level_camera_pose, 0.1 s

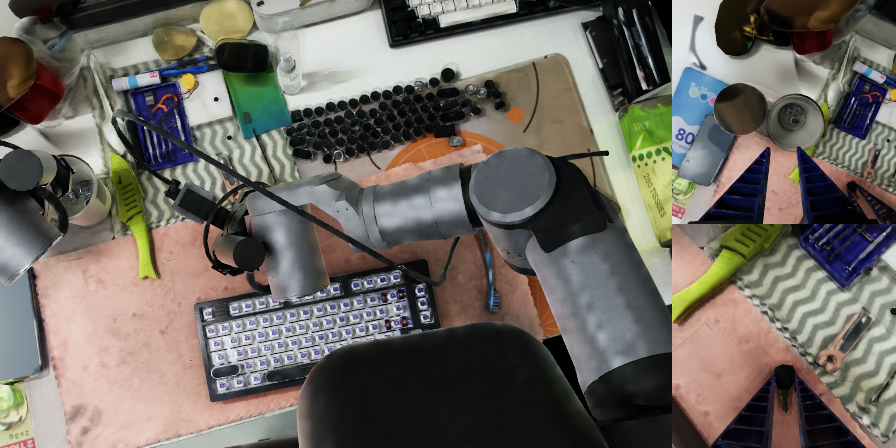R -150 1100 177, -40 89 21, 45 0 89, 22. L -365 926 191, -24 93 29, 76 0 65, 29. Camera 1113, 0 99 16, 100 0 0
R463775294460589521545500589022 L409732298476593529576500565029

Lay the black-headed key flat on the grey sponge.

R465768295461589523551501586000
